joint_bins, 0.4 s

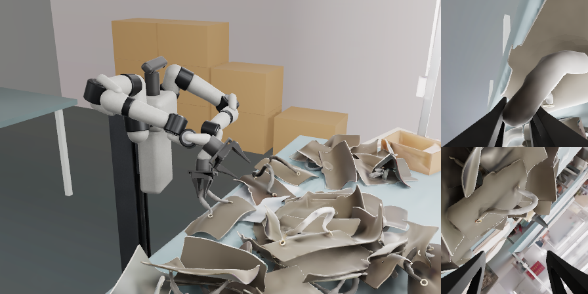R joints -101 89 -100 -104 -24 -2 -17, 489 -398 287, 83 -5 -56, 50 51 70, 59. L joints -62 4 -78 -109 -109 -62 -16, 298 -212 83, 6 -44 -90, 100 4 5, 21. Torso joints 543. Base. Camera 770 -1699 844, -24 91 -34, 97 26 0

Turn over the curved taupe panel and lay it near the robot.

128 128 128 128 128 128 128 171 128 128 128 127 129 128 126 141 128 128 128 128
